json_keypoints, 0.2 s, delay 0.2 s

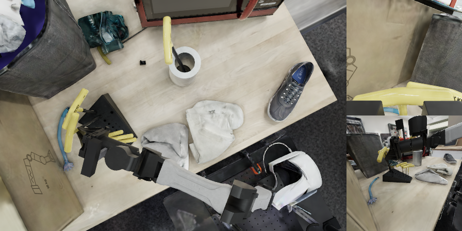R 502 434 164, 73 68 -10, 68 -69 24, 10. Camera 388 178 896, 4 -2 -100, -46 -89 0
{"arm": {"points": [414.5, 352.7, 176.9, 491.6, 444.5, 160.8, 511.7, 424.0, 168.0]}}

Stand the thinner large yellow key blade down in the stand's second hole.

{"arm": {"points": [423.5, 335.3, 176.3, 506.2, 422.0, 164.8, 519.5, 407.5, 168.5]}}
